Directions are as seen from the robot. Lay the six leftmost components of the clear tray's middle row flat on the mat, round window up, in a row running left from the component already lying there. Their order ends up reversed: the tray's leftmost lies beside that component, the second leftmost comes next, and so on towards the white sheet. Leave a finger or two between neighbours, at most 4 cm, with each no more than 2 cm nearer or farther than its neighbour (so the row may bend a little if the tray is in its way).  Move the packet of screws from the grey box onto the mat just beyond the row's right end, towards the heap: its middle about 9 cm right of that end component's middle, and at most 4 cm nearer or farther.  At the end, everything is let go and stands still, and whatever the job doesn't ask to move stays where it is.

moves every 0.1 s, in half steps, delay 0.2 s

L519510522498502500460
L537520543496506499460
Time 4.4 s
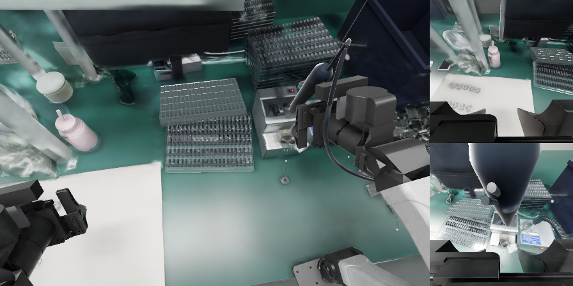C566 R555642324479564574596502526074 L415648271481568571597501525073

L535520543496504499460
L541526554496504499472
L540526557496502499493
L546526567498504500500
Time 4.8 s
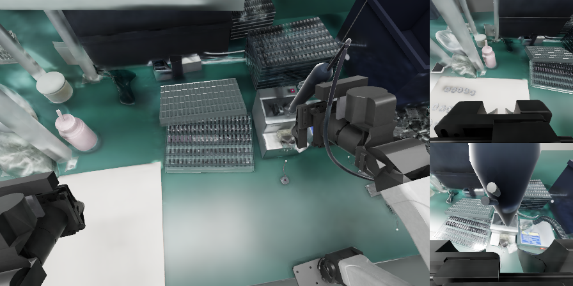C566 R555642324479564574596502526074 L419650276484569571598501521016

L551530572498504498500
L551532570498502498500
L549530571496502499500
L551530572498502498500
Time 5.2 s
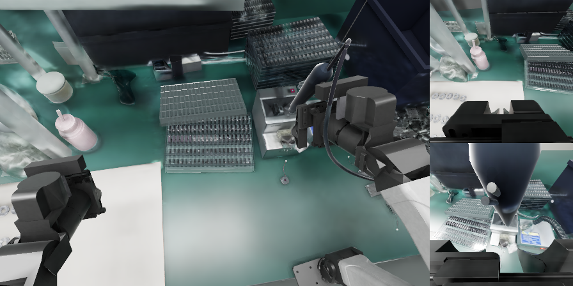C566 R555642324479564574596502526074 L428654285487571570599501516009

L551530572498504500500
L553532570496504501500
L553534570496504499500
L553536570494504499500
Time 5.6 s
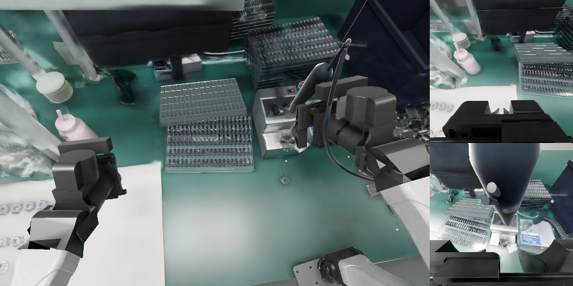C566 R555642324479564574596502526074 L436659296490572569599502512009

L552538566494504499500
L554540566494504499500
L557542561492504500500
L557544559490504500500
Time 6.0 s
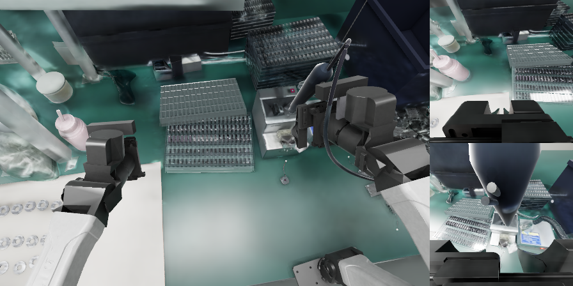C566 R555642324479564574596502526074 L444662307493573568600502508009

L553546553488506501500
L547548543486504501500
L538550530486504501500
L529548520486502501500
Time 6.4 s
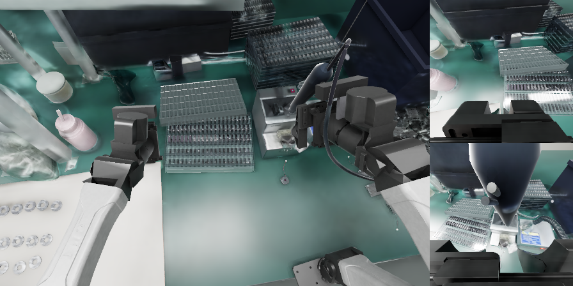C566 R555642324479564574596502526074 L454666320497573569600501503009

L520544508486502501500
L518540506486500501500
L517538504486500501500
L517538504488500501500
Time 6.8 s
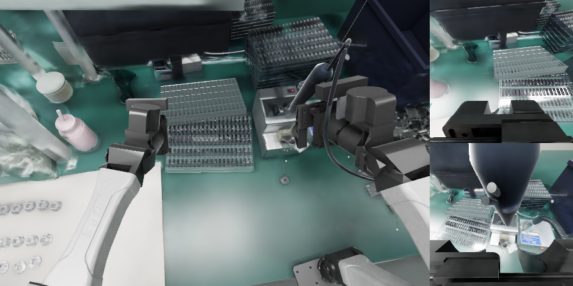C566 R555642324479564574596502526074 L459668326498574568600501501009

L518540500486502501500
L516542496486502501500
L514542499486502501500
L516542498486502501500
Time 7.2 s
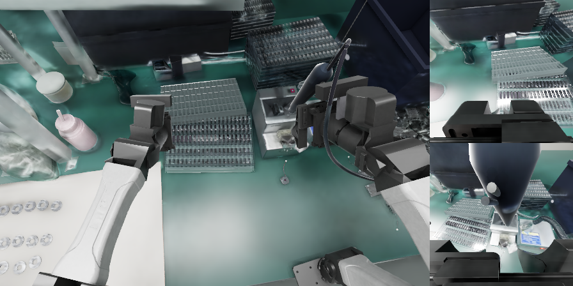C566 R555642324479564574596502526074 L461669329499574567600501501009

L513538495488502501500
L512538491488500501500
L509536488488500501500
L508536488488500501500
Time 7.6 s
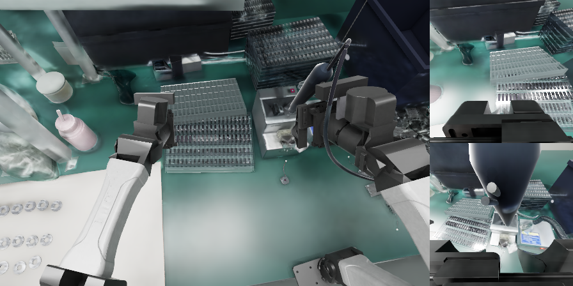C566 R555642324479564574596502526074 L462670330499574567600501500009

L506534488488500503500
L506534488488500503500
L504532491490500502500
L502522491492500502500
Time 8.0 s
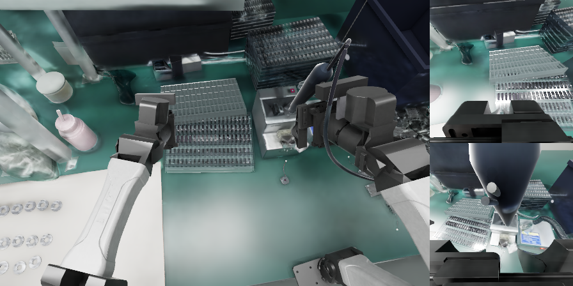C566 R555642324479564574596502526074 L463671330499575566600501500009

L499510496
hold
L498496502
L499494504
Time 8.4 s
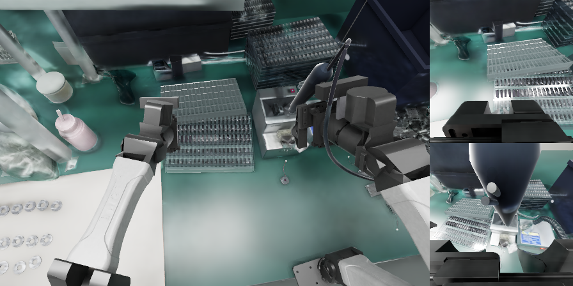C566 R555642324479564574596502526074 L463675328499578562600502499009

L498494502
L498496502
hold
hold
L496506526508498498500
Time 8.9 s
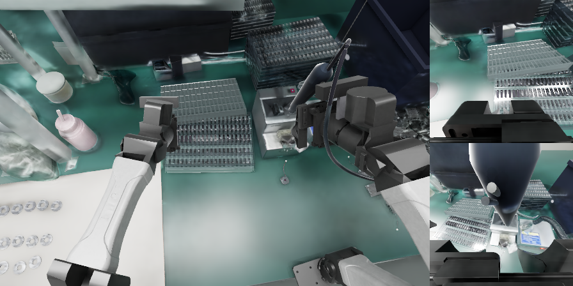C566 R555642324479564574596502526074 L463674329499578563600502500009

L492512545512496497500
L489514552514496497500
L489520550512496497500
L485518540510498498500
L482514537508498498500
L481510535508498498500
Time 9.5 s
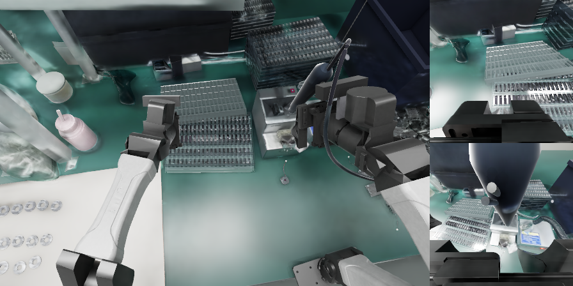C566 R555642324479564574596502526074 L464678333499576565600501500009

L486504530508498498500
L489506523
L490506519504500499500
L490510519
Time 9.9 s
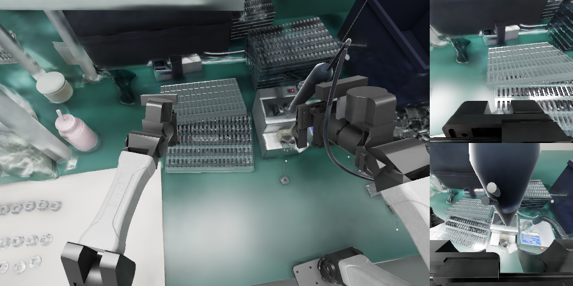C566 R555642324479564574596502526074 L462681336498576565600501502009

L488514519500500500500
L487514513
L488510511
L488506503
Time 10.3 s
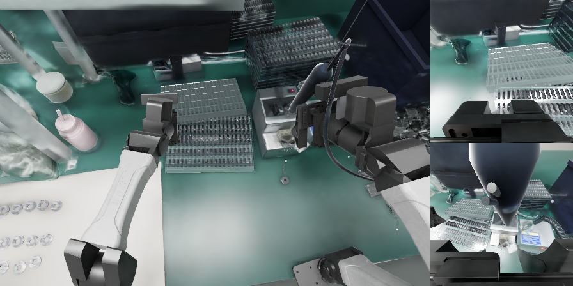C566 R555642324479564574596502526074 L461683339498575566600501502009

L490504502
L492504502
L492504500
L492506500
L492504500
L496504499
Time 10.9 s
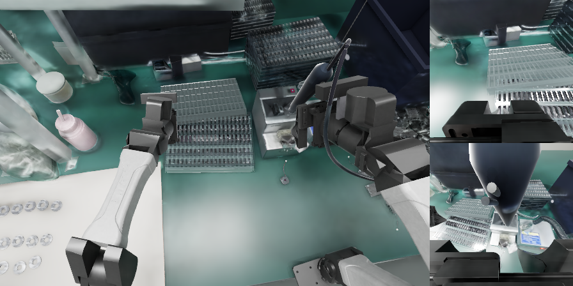C566 R555642324479564574596502526074 L461683339498575566600501503009

L498504500
L502504500
L504502499
L504498499
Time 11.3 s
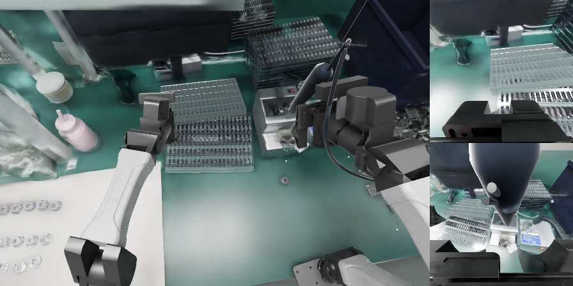C566 R555642324479564574596502526074 L459684340497575566600502503009

L504498499
L502496500
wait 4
L502504500
L502510500498500498500
L502516500
L502522500
L502524498496498499500
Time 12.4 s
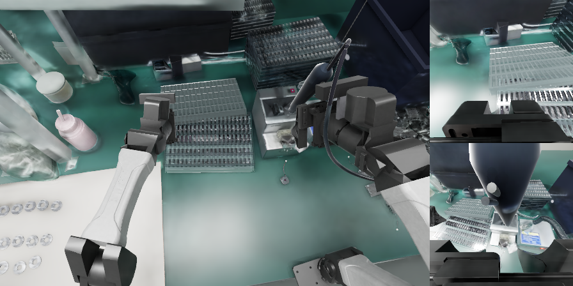C566 R555642324479564574596502526074 L459684339498576565600501502009

L500528498
L500532498494498499500
L500530498
L500524498
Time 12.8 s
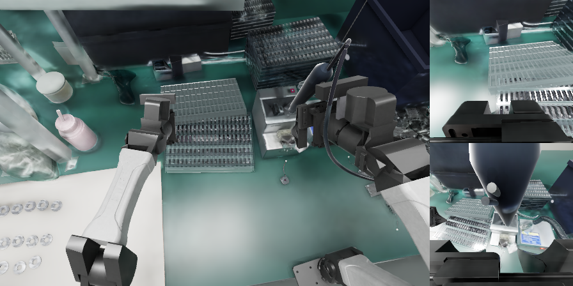C566 R555642324479564574596502526074 L460685339498576565600501502009

L500514498
L500508500
L500508500
L500508500
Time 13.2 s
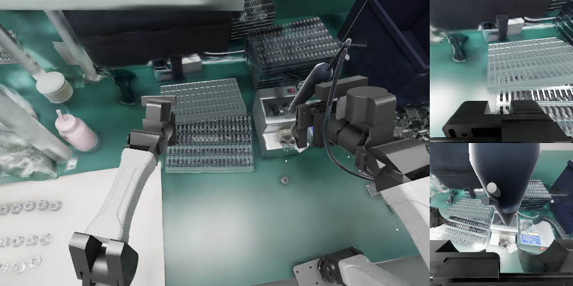C566 R555642324479564574596502526074 L460688339498577563600501502009

L500508500
L500508498
L500508500
L500508500
L500506500
L500504500
hold
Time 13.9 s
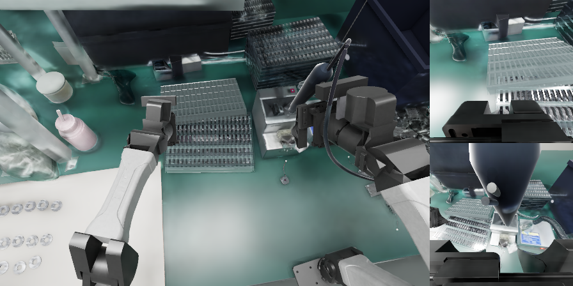C566 R555642324479564574596502526074 L460688339498577563600501503009

hold
hold
L500500500500500500491
L500500500500500500491
L500500500500500500495
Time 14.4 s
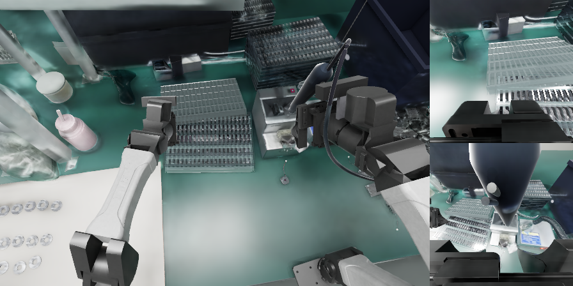C566 R555642324479564574596502526074 L460689339498578563600501503007

L500500500500500500495
L500500500500500500495
L500482500504500499495
L500464502506500499495
L500438502512500499495
L501412504516500498495
L507388503521500495495
L512362499527500494495
L539364493528498487495
L563380490527496484495
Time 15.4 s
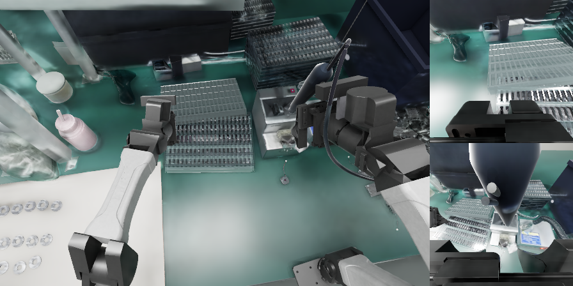C566 R555642324479564574596502526074 L460686339498577564600501503005

L579406488522494481495
L596438482516496480495
L597456478512494481495
L591458477512490479495
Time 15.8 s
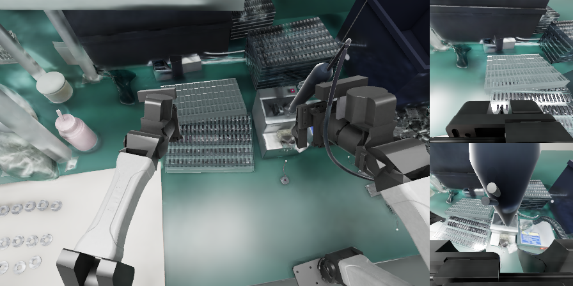C566 R555642324479564574596502526074 L467674338502570571600493504005

L560450486515490484495
L558438487516488482495
L563432488518488479495
L576430483517486478495
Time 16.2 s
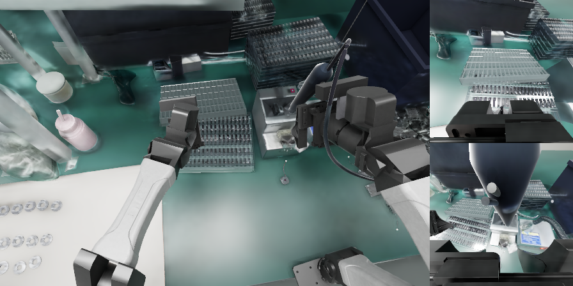C566 R555642324479564574596502526074 L482678334507571570599485505005

L562434486516490482495
L567442480516490482495
L568446476514490480495
L572448473514488478495
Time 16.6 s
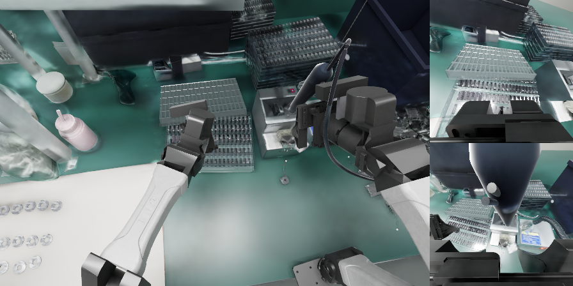C566 R555642324479564574596502526074 L493676331510569572597477508005

L557444481514490480495
L563442477514490478495
L564442475514488478495
L571444471513488476495
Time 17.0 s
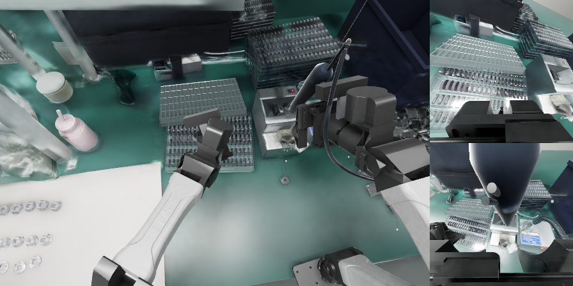C566 R555642324479564574596502526074 L504678326513568572595470511005

L558444476514490480495
L561446472512490479495
L561446470511490477495
L568446466510488473495
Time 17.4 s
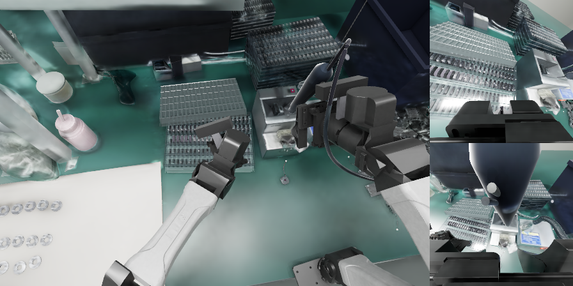C566 R555642324479564574596502526074 L515680321516567572592463514005

L553444473511490477495
L558446468511490477495
L560446466511490475495
L565448461510488473495
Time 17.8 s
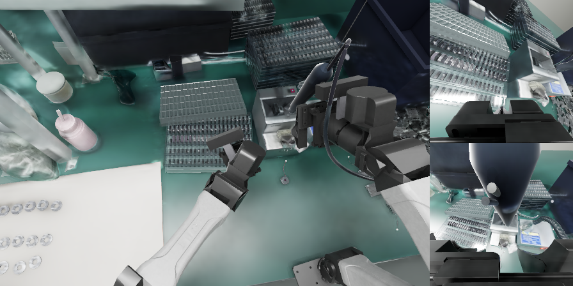C566 R555642324479564574596502526074 L523681316519567572589457517005

L554446469511490477495
L555456471511490477495
L553470473511490477495
L557482473509488475495
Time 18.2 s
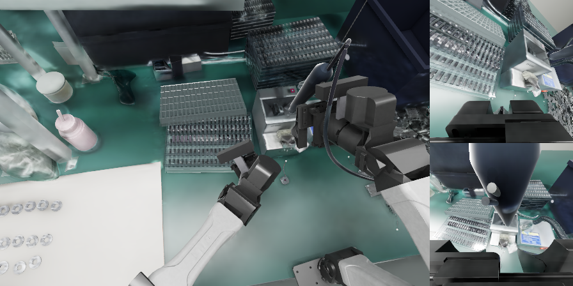C566 R555642324479564574596502526074 L534683308523566572584449520006

L544500486510490479495
L533510501509492484495
L517524512509494488495
L510534516507494494495
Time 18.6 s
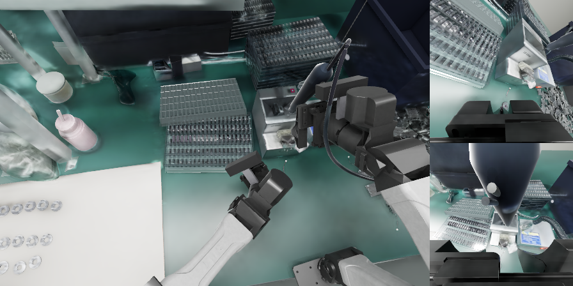C566 R555642324479564574596502526074 L542686303526563573579442521006

L501534514505494497495
L499528513504496499495
L499516513506496499495
L499510515505496497495
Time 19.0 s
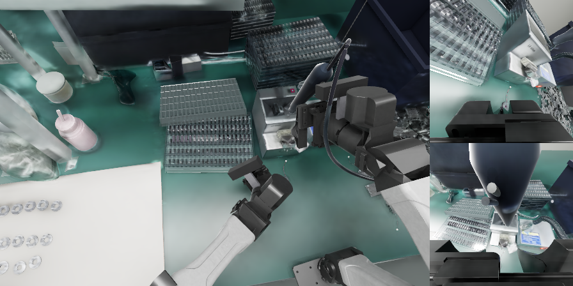C566 R555642324479564574596502526074 L544692303528561574577440521006

L497510513506496499495
L494516512
L494518510
L492518512
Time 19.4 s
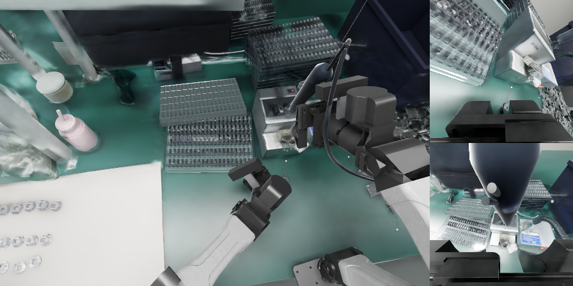C566 R555642324479564574596502526074 L545694304529560575576439520006

L492512510
L492506510
L492502508
L492500508
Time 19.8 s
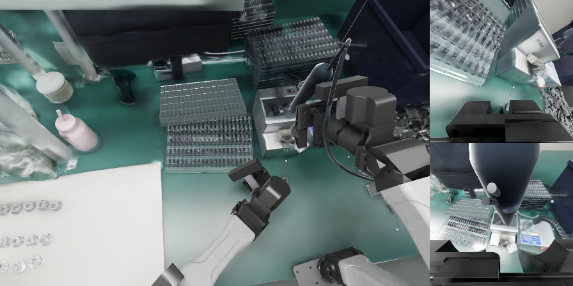C566 R555642324479564574596502526074 L545697305528560575576439521006

L492500508
L490500509
L491500506
L493500506
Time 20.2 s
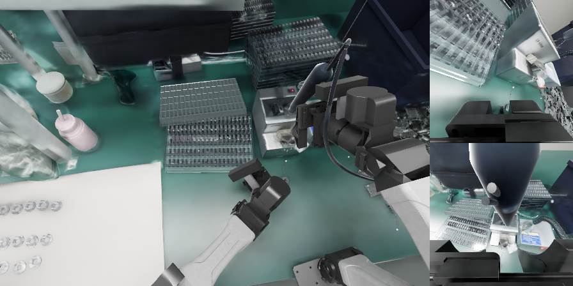C566 R555642324479564574596502526074 L545697305528560575576438520006

L495500503
hold
hold
hold
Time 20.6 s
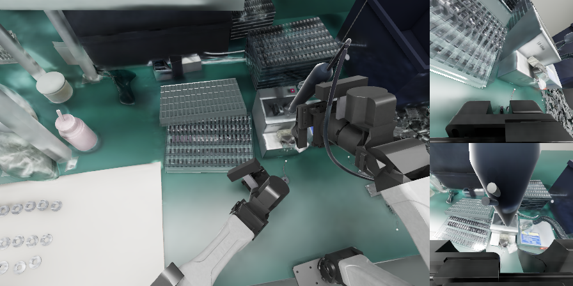C566 R555642324479564574596502526074 L544697306527559576576439521006

L502498500500500500514
L502498500500500500507
L502498500500500500506
L502498500500502500494
hold
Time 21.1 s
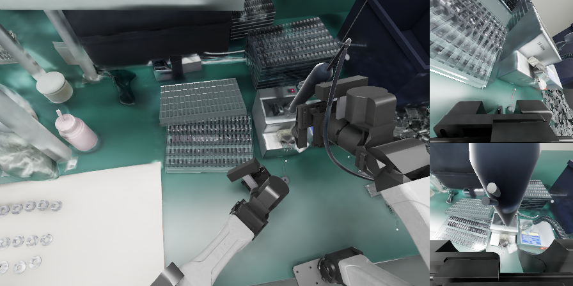C566 R555642324479564574596502526074 L544697306527559576576439521013

hold
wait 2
L491470496
L478444493
L465404483
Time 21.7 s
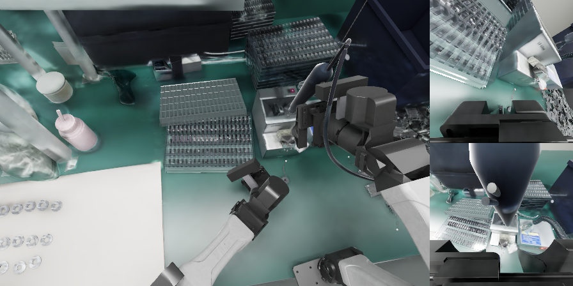C566 R555642324479564574596502526074 L544697306527559576576439521012

L457362475
L441344495503502503500
L425352513505506511500
L413404532503506520500
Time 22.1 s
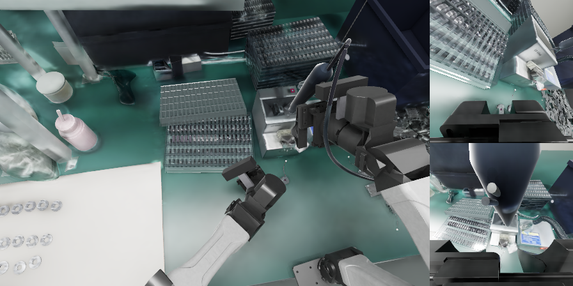C566 R555642324479564574596502526074 L539689304525561575577441522012

L409450541500508527500
L414480538498510529500
L446486516497510523500
L455484517499512521500
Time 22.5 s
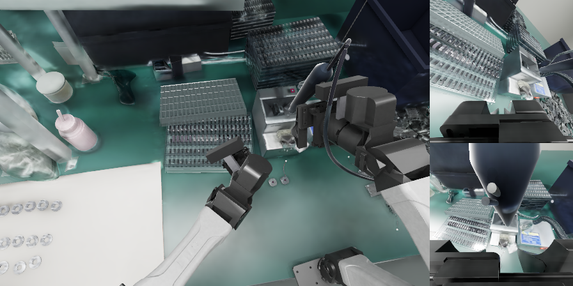C566 R555642324479564574596502526074 L526675312521559578581445520012

L450484524499512523500
L440486532500514525500
L452492525498510519500
L441502528495508522500
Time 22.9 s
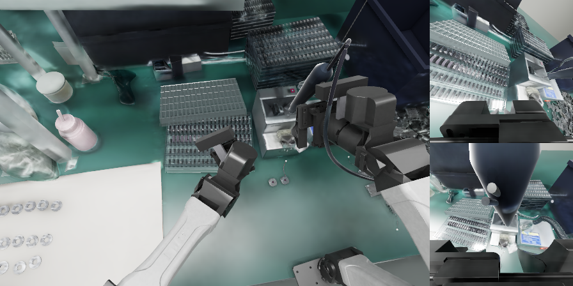C566 R555642324479564574596502526074 L517673317517561577587454517012

L438508524493510524500
L431508528494512526500
L449504518494510520500
L443502519494510520500
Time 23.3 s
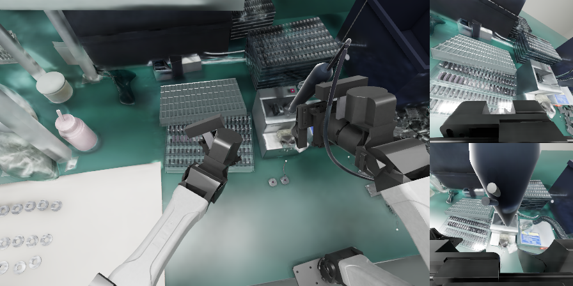C566 R555642324479564574596502526074 L507672323513563577592463514012

L439502520494512520500
L430502524493512524500
L448504514494510518500
L440506514492510518500
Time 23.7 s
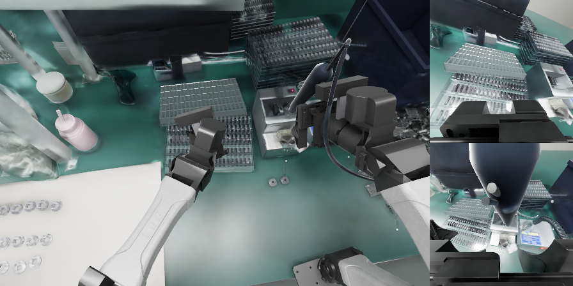C566 R555642324479564574596502526074 L497673328509565576595473512012

L437508512490512521500
L428506518491514523500
L447504512494510518500
L441508510492510518500
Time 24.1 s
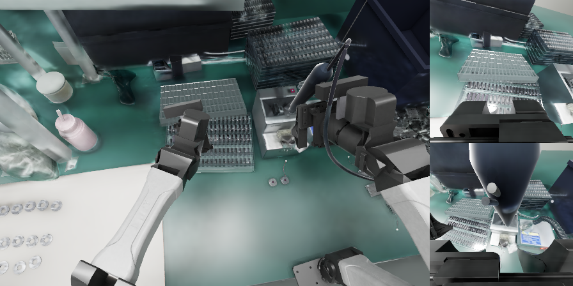C566 R555642324479564574596502526074 L486673332505567574598482509012

L436510508490512519500
L431512514490512521500
L446510508491510516500
L455518508491508512500
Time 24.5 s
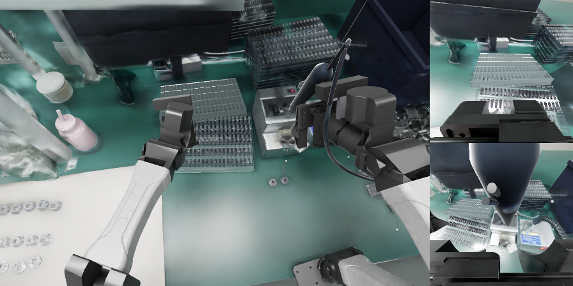C566 R555642324479564574596502526074 L475674335501569573599491506012

L466524506490508510500
L477526507490508509500
L482526504489506507500
L484520504491506504500
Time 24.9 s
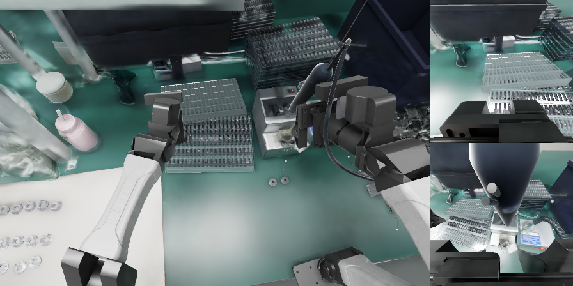C566 R555642324479564574596502526074 L467677338498571571600498505012

L488514501492504502500
L492512500494504501500
L494512501494502499500
L496514501494502499500
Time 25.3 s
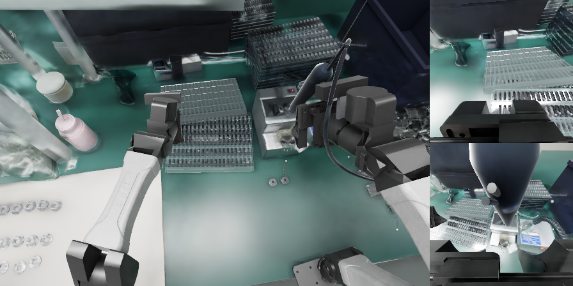C566 R555642324479564574596502526074 L464681339497573568600501503012

L497514503494502499500
L496512499494502499500
L498506498
L501502496
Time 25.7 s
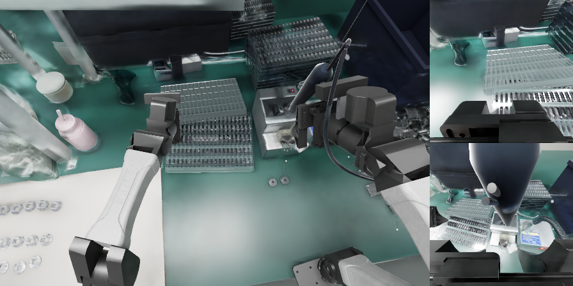C566 R555642324479564574596502526074 L463683340497574567600501503012

L503498495
L503496497
L503496497
L503496497
L502498498
